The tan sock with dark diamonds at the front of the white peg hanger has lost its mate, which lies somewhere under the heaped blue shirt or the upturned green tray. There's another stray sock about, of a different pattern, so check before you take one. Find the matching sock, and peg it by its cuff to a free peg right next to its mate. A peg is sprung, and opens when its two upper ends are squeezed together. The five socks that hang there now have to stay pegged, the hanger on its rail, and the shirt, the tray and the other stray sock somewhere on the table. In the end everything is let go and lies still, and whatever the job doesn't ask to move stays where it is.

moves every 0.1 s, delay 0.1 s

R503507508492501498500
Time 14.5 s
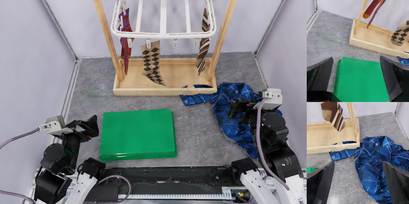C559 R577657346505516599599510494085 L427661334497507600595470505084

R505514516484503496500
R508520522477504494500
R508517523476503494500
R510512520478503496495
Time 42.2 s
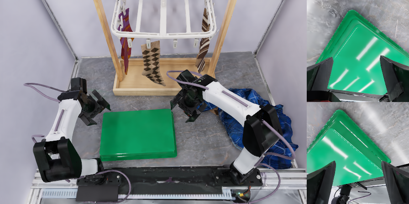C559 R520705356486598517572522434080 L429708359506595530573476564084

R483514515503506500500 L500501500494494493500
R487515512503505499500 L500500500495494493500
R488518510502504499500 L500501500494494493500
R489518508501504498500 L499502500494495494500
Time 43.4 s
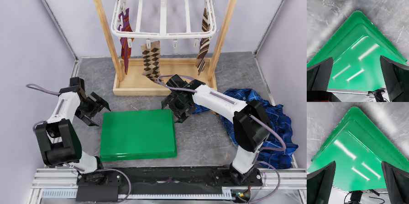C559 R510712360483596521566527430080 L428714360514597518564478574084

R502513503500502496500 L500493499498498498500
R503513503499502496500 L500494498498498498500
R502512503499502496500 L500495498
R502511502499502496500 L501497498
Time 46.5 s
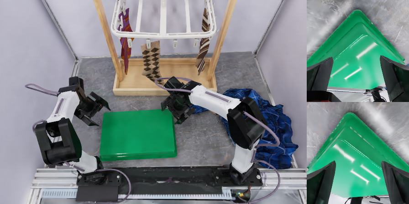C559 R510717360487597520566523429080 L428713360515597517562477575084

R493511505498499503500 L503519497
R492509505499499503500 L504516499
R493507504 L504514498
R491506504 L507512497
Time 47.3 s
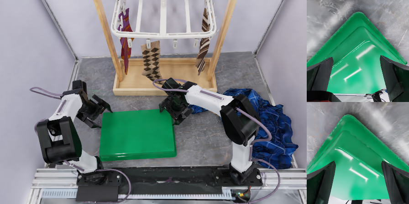C559 R508722361487598516567520428081 L429719360515597517561477576084

R485502502 L514507495
R485503502 L514507495
R486503502500501504500 L514506495500499497500
R486503502500501504500 L514506495500499496500
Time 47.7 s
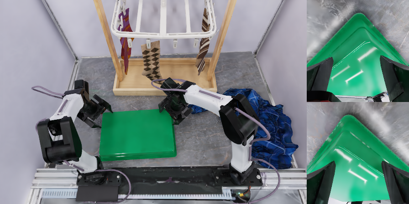C559 R508721361489598516567519429081 L429720360512598517562480576084

R486503502500501504500 L514505495500499495500
R486503502500501505500 L514505495500500495500
R486503502500501505500 L515504495500500495500
R486504502500501505500 L514503495500500495500
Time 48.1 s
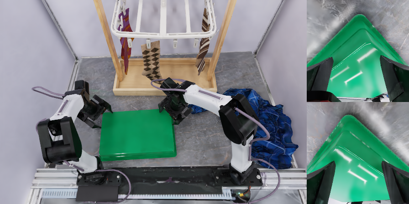C559 R508721361490598516568519429081 L429721360511598517561480577084

R486504502500501505500 L514502495499501495500
R487503502500501505500 L514502495499501495500
R487503502500501505500 L514502495498501494500
R487503502500501505500 L514502495499501494500
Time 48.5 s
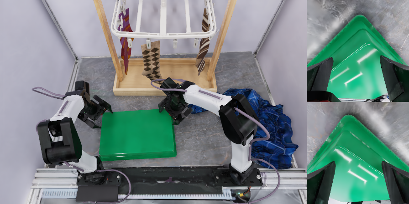C559 R508721361490598516567519429081 L429721360510598518561480576084

R487503502500501505500 L514502495499501494500
R487503502500501505500 L514502495499501494500
R484502502500501505500 L517501495498501494500
R481501502500501505500 L520500495498501494500
R480492502500501505500 L520491495498500494500
R480484502500501505500 L520482495498500493500
R480474501500501507500 L520472496499499492500
R480465501500501508500 L519462497499499492500
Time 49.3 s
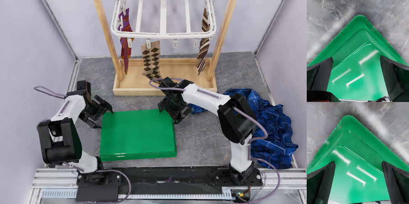C559 R508721361494599515568515428082 L429721360508598517563482576085

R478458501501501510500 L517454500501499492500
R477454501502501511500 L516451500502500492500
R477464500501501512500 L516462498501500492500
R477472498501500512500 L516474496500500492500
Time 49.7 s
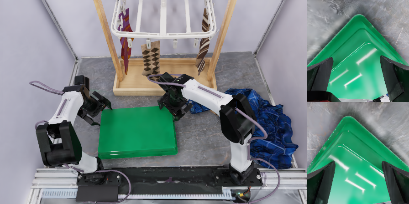C559 R508713362495599515568515428082 L430711361509598518562481576085

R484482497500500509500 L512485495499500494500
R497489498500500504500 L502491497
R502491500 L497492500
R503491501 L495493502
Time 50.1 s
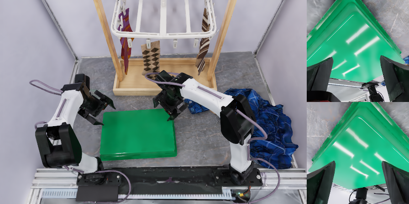C559 R501710361487598514567520428082 L435708359517597515560477577085

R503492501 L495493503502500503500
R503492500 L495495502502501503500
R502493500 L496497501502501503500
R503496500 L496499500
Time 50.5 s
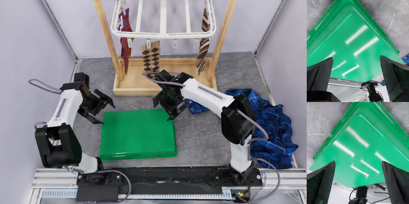C559 R501708361485598515566521428082 L435706360517597517560476576085

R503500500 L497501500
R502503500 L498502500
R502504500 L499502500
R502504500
